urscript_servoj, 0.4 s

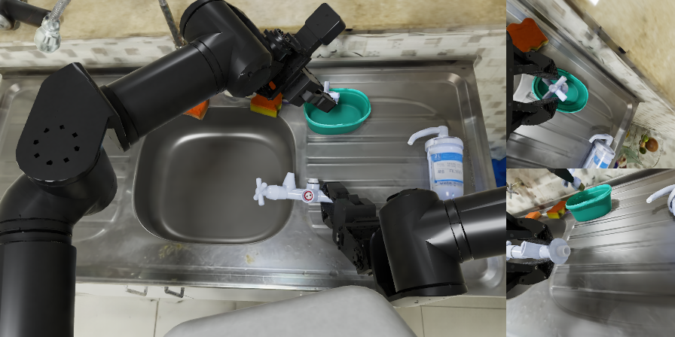R joints 82 -143 -59 -133 107 -53 42, 407 -62 64, 59 28 -75, -79 5 -61, 24. L joints 85 169 76 -59 89 46 -12, 608 -64 121, 28 -47 -84, -84 -54 2, 32. Camera 145 -8 852, 38 11 -92, 4 -99 -10
servoj([1.4329, -2.4887, -1.0366, -2.3290, 1.8665, -0.9243, 0.7331]) # right
rq_move(190) # right
servoj([1.4759, 2.9552, 1.3337, -1.0345, 1.5534, 0.8076, -0.2110]) # left
rq_move(167) # left

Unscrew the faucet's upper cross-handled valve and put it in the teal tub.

servoj([1.4924, -2.3555, -0.9754, -2.4074, 2.0147, -0.8020, 0.8119]) # right
rq_move(255) # right
servoj([1.5171, 2.9623, 1.3195, -1.0158, 1.5340, 0.7694, -0.2130]) # left
rq_move(255) # left
